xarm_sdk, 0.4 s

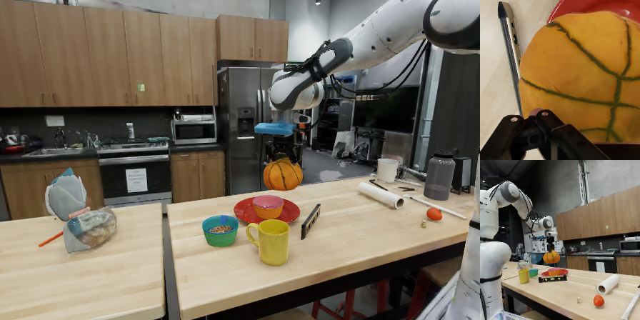R 572 10 197, -2 0 -100, 96 27 -2, 70. Camera -43 649 451, 79 -57 -24, -59 -81 -1
arm.set_servo_cartesian([571.7, 10.5, 197.3, -178.9, -0.5, 105.6])
arm.set_gripper_position(676)

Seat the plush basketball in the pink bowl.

arm.set_servo_cartesian([635.5, 31.7, 146.2, -179.7, -0.1, 114.4])
arm.set_gripper_position(287)
